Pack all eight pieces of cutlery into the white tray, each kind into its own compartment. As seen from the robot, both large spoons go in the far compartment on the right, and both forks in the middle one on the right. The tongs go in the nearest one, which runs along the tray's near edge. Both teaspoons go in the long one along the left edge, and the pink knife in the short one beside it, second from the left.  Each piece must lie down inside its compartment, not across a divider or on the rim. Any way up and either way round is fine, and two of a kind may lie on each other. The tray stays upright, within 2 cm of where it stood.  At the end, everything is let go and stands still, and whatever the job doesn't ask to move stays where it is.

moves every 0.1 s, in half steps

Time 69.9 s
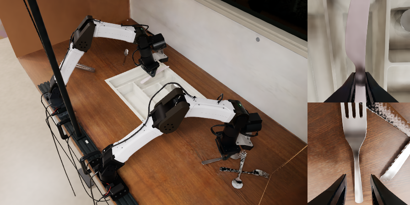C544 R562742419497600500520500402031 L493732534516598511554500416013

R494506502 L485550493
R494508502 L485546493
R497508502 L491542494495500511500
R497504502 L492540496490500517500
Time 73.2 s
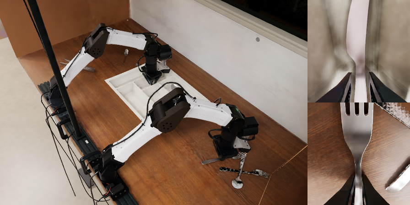C544 R562747419499600501521502402010 L492746533499600500554500416023

R500504497497500500495
R500504497498500501495
R499504496498500501495
R499502496498500501506
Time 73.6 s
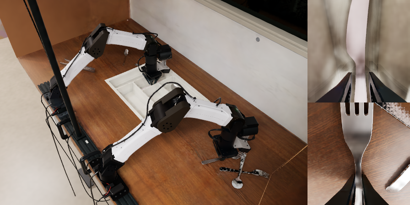C544 R562747419499600501521502402009 L492746533499600500554500416023

R500504497
R500504497
R502504499
R500502497
R502502499
R503502498
hold
R502478499 L500476500
R502456499 L500452500
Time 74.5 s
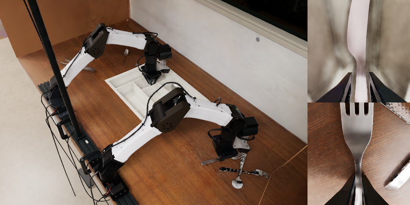C544 R560747418497600500522500402009 L491744533497600499554501416023

R506420505500496497500 L504420502502502496500
R519386516505490489500 L507402503503502493500
R515372536507478485500 L496394508503508490500
R506366550508466484500 L488390514504512488500
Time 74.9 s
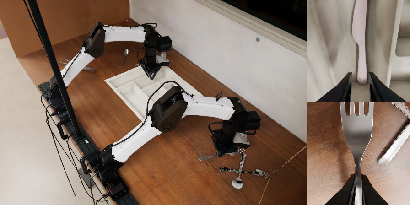C544 R557737418490599496527499404009 L490733533495600498552501415023

R495376569510458483500 L463402524503516490500
R490382580512454479500 L451400535504518488500
R493400566512462479500 L453416531504516488500
R488412562513464481500 L437440525503518493500
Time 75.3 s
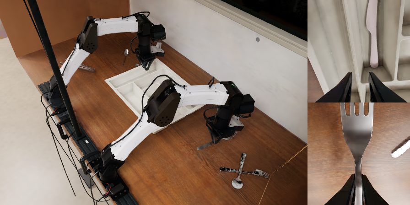C544 R554728427492600496547500412009 L483722538498600499546500411023

R483420563513462484500 L426460523502522499500
R482428557512466486500 L433468520502520499500
R474434560512464489500 L436468528503522493500
R471440560510462490500 L432470528503524493500
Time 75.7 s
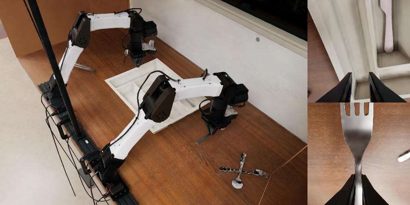C544 R551723434495600496562500421009 L472720543495600498538500408023

R472442554510466490500 L436472523502522496500
R469446556511464492500 L434474524503524493500
R464450557511462492500 L430478525503526493500
R469454549510468493500 L436478521503524493500
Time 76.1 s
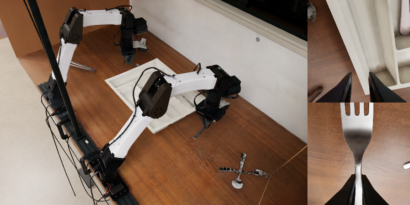C544 R546722442495600496575501434009 L461719548494600497530499405023

R466454553511464492500 L434478524503526493500
R468454555511462492500 L431482524504530495500
R470454548511466492500 L438484519504526495500
R469454554513464494500 L436482523504528495500
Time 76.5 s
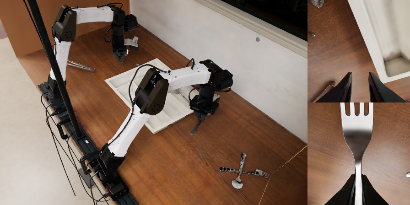C544 R542721448495600495586502449009 L450718553494600497519498402023

R468456555513462494500 L430484525504530495500
R471458550513466494500 L436486521504528495500
R468458555513464494500 L435486522504530495500
R466458556513462494500 L430486522504532495500
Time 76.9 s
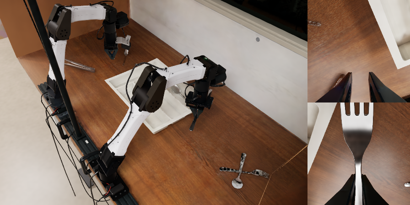C544 R538721455496600495594502465009 L440718558494600497508497400023

R469458549514468492500 L438486519504528495500
R468458552514464492500 L436486521504528495500
R465456554514462492500 L432488521504532495500
R471456552514466492500 L439490518504528495500
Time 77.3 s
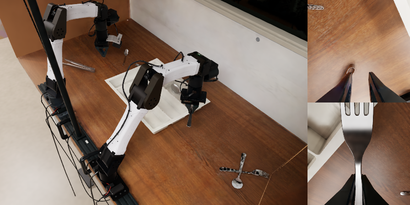C544 R533721461496600494598503483009 L428717563494600496497496400023

R469456556515464494500 L437490518504530495500
R468456559517462493500 L433492520504532495500
R473456556517468493500 L439494518504528495500
R471456562517464493500 L438496519505528494500
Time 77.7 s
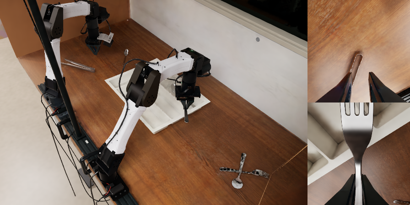C544 R528721467496600494600504501009 L418718568494600496486496401023

R468458566517462493500 L435500519504530495500
R473458563517466493500 L442498514504526495500
R471462570517464493500 L440502515504528495500
R470468572518462495500 L438508517504528495500
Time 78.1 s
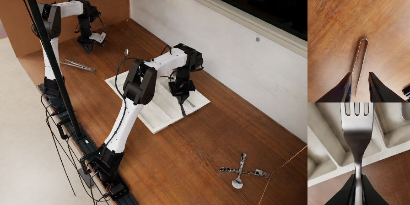C544 R523720474498600495598503519009 L407719573495600497477496403023

R474472567517468496500 L446508514504524495500
R469484574515466497500 L446518514503526498500
R463492580513462498500 L446530514502526496500
R466492573512466499500 L450532509500522497500
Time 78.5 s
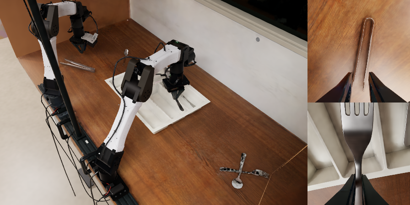C544 R517721483499600496593502537009 L397722578496600500468498405023

R468498569512470499500 L460542502497520500500
R475500559511476502500 L474550498497520500500
R478500555511478502500 L479554495494516499500
R480498551511480502500 L480548492494512499500
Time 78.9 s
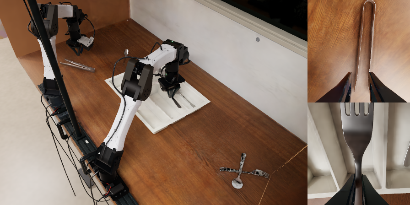C544 R513725489499600495588503548009 L392728580496600500461499408023

R481490543511486502500 L486534490494510499500
R487490536511488502500 L492532489496508498500
R491492533513490501500 L496530488496506498500
R492494530511492502500 L498532487496504498500
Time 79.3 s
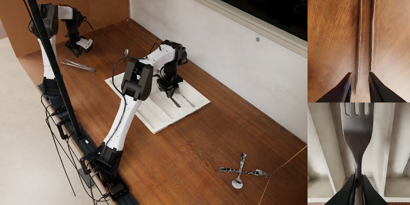C544 R512726492499600495585504553009 L391731581496600500457499410023

R489496530511492502500 L498532487
R487500526510492503500 L498532487496504498500
R487500526510492503500 L497532485
R486500522510494503500 L498528484
